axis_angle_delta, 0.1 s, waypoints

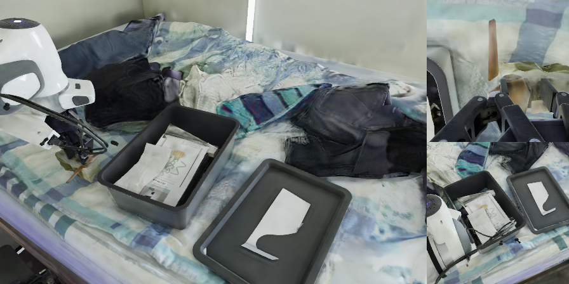R 412 105 144, 3 5 -100, -22 97 4, 41. Camera 194 -504 657, 60 47 -65, 62 -79 0

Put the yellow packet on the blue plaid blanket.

position: -0.7 0.2 -2.2; rotation: -0.07 -0.93 -0.35 1.3; gripper: 0.1
